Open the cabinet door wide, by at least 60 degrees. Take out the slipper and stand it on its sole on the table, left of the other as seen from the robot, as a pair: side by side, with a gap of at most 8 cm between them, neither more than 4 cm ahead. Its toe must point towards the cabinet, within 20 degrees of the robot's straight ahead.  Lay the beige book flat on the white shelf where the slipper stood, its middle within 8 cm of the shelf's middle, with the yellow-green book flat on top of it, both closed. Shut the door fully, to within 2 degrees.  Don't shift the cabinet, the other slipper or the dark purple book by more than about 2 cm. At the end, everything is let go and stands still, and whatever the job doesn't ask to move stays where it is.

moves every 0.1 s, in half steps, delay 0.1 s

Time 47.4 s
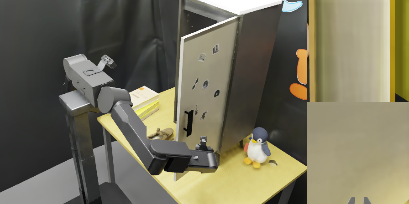C534 R554758535489520597599500511007e505703468 L447823727595503532498600498044e366775666

L492414507509502491490
L497422515510502490490
L505432521513502489490
L510438527513498489490
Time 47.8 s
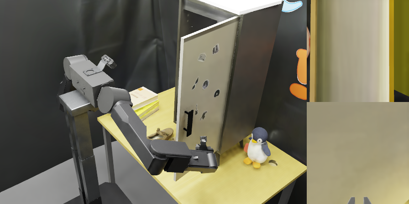C534 R554758535489520597599500511007e505703468 L445819723595505530496600495044e358772663

L509440529513498489490
L508440526513500489490
L507442525513500489490
L505450524510498490490
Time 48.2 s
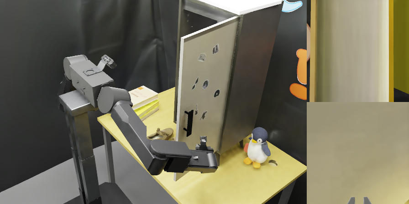C534 R554758535489520597599500511007e505703468 L446816724595503530498600497044e358772664

L504470518505498494490
L505488506
L506494502
L506494502
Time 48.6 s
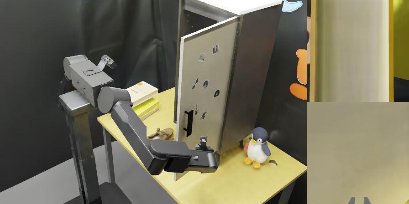C534 R554758535489520597599500511007e505703468 L445812726595500531501600500044e357771664

L506494502
L506494502
L506494502
L506496502
L506496502
L505496504
L503500500
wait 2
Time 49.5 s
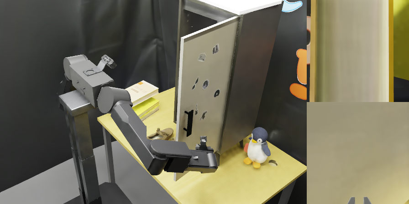C534 R554758535489520597599500511007e505703468 L446811727595499531501600500044e356770665

hold
L496464468500512500490
L490428439500524500490
L479400413506532499490
L477404409503532502490
L478410412499530502490
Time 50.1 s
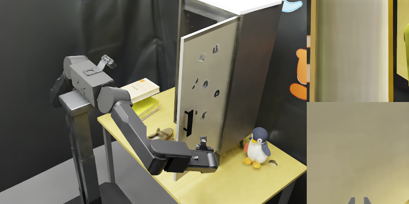C534 R554758535489520597599500511007e505703468 L446799719598498519502600501044e348765665

L474408417502530501490
L475404420502528501490
L476406418500528503490
L477410413500528503490
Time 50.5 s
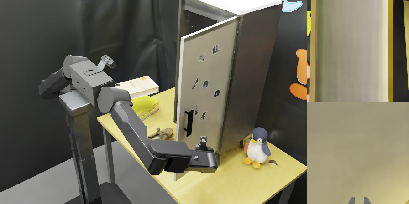C534 R554758535489520597599500511007e505703468 L444778702600498497502600500044e334750668

L477412413500528503490
L479414413499528502490
L482416413500528503490
L493424408500524503490
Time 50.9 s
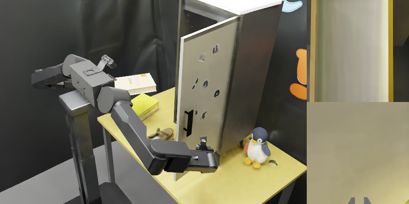C534 R554758535489520597599500511007e505703468 L441759686597498477503600501044e327735672

L502430405498520503490
L511448414496514502490
L514462423498510503490e503476517
L517474433498508503490e507486518
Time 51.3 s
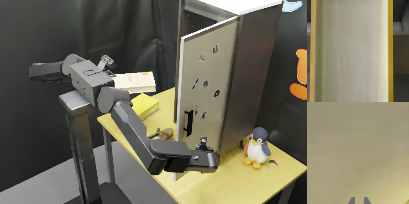C534 R554758535489520597599500511007e505703468 L444745670594497466503600501044e325726676

L508492451496508505490
L517490450
L531484451
L536480437
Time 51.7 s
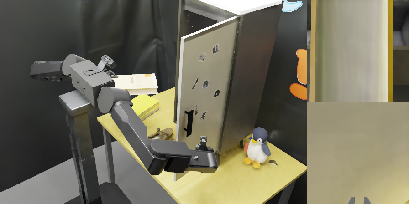C534 R554758535489520597599500511007e505703468 L448742661593500464500600500044e328726679

L522482447
L522482447
L535490446498496499490
L544488440
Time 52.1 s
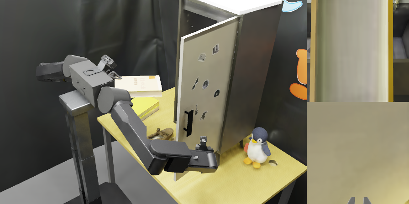C534 R554758535489520597599500511007e505703468 L455739651593502463499600502044e334731683

L527480450495500494490e539558501
L526476447496502492490e546558501
L534486443
L546486437494498495490
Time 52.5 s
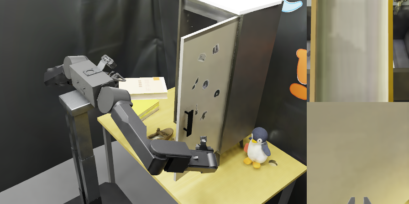C534 R554758535489520597599500511007e505703468 L461738642594503465498600502044e344743685

L530476452494498491490
L532474449494500491490
L543486447498496496490
L560486442495496494490e623586478
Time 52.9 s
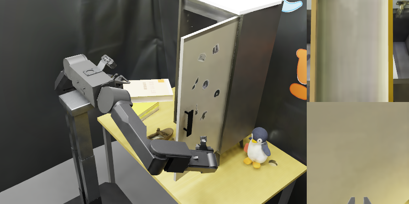C534 R554758535489520597599500511007e505703468 L467736635594502467498600502044e355755684

L537476456493498490490e585550485
L540484462496496492490
L555502469497490498490
L576500464494490495490
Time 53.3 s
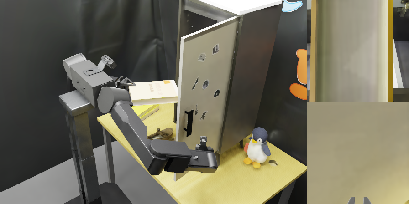C534 R554758535489520597599500511007e505703468 L478736627596502472499600503044e375767682

L554494473494492495490
L558506485494488498490
L568518488497486500490e571526468
L585520485494484501490e586526461
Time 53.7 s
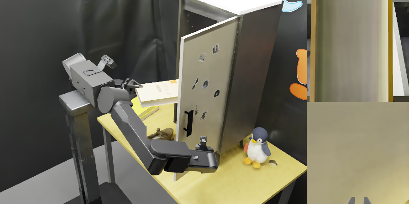C534 R554758535489520597599500511007e505703468 L488735624598499479501600502044e390774675

L561512485497490500490
L559510484496488499490
L569512484497486498490
L586514481497484498490
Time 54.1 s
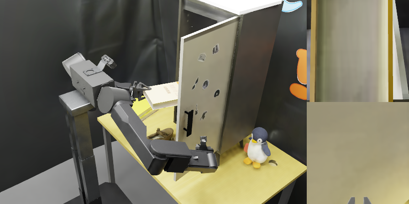C534 R554758535489520597599500511007e505703468 L500739623599500488501600502044e401777671

L560510482496490499490
L559510481496490499490
L569510481498486499490
L585510478498482499490
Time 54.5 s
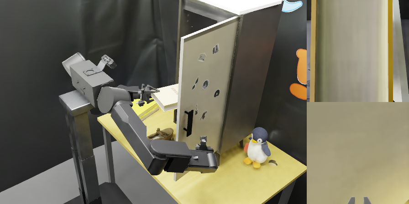C534 R554758535489520597599500511007e505703468 L511742622600500498501600502044e411779665

L561504478497490498490
L558506478496490499490
L567510482498488499490
L584508480498486499490e572492459
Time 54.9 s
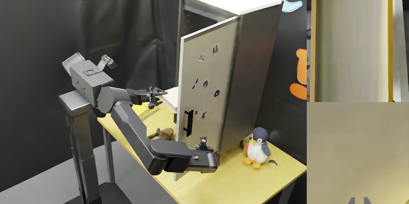C534 R554758535489520597599500511007e505703468 L523744622600500508500600501044e420780658

L560502479498492499490
L557506490500496500490
L562510500498494499490
L577512509501492498490
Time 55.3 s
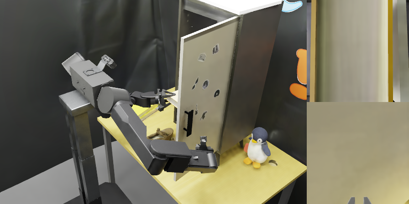C534 R554758535489520597599500511007e505703468 L534747623599500514500600500044e428778656

L557500507500492497490e545480496
L553500516500494497490e540478507
L557504520
L563514529
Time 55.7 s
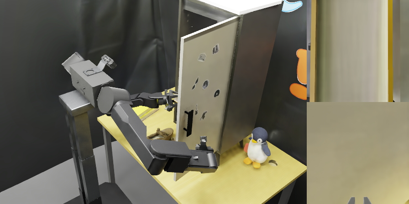C534 R554758535489520597599500511007e505703468 L543750627598499518501600499044e433775657

L543516522
L531520512500494503490
L526518499e517490500
L525520496e519488501
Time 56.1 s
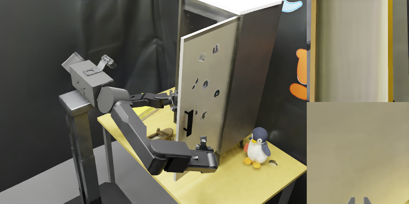C534 R554758535489520597599500511007e505703468 L551755634598500520500600499044e437773659

L523524492
L515514493
L509504491
L507502490503500500525
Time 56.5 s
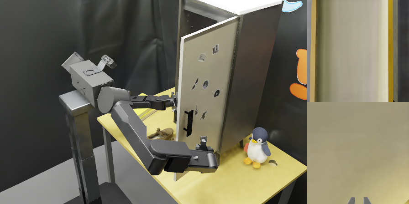C534 R554758535489520597599500511007e505703468 L553758634598499519501600499044e438772660

L507500490503500500525
L507504490503500502522
L504518488504500505505
L502520487
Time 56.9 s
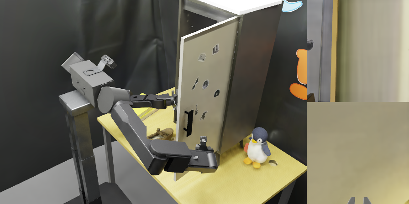C534 R554758535489520597599500511007e505703468 L554755635598496519504600501068e439771660

L502522487
L501522488
L469522488
L438522487
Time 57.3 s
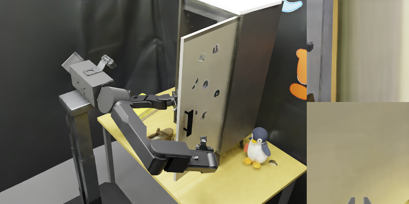C534 R554758535489520597599500511007e505703468 L554755634598497520503600501069e439771659

L430518484
L427522478498502503493
L426522473498502506493
L443520476e459514509
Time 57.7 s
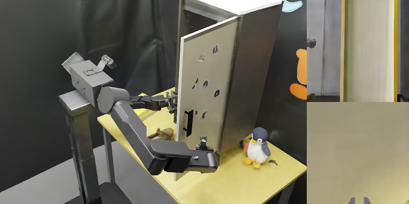C534 R554758535489520597599500511007e505703468 L544756630598498520502600500064e433774659

L486516465501506506473e498502499
L518526461502504511473
L529522457500504510486
L522512469500504507500
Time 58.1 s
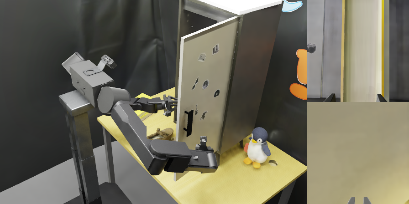C534 R554758535489520597599500511007e505703468 L541756624598499518501600499033e431776658

L517514483502502507476
L517520487503500510476e522486507
L520518480501502508487e528484503
L517510480504504505500
